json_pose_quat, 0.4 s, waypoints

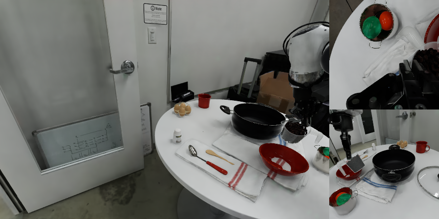R 431 -36 179, -27 -22 -94, 35 88 -31, 5. Camera 329 714 500, 72 -53 -46, -59 -81 1
{"arm": {"position": [0.431, -0.036, 0.179], "rotation": [0.113, -0.199, -0.964, 0.136], "gripper": 0.005}}

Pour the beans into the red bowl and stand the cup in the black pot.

{"arm": {"position": [0.449, -0.032, 0.173], "rotation": [0.100, -0.218, -0.961, 0.135], "gripper": 0.000}}
